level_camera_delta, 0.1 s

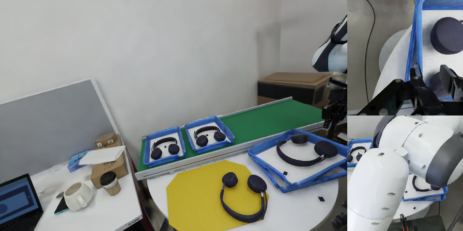R 569 465 570, -35 92 -19, -89 -39 -24, 33. Camera 599, -10 40 91, 97 24 0

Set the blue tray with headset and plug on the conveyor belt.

R505508514503499508499
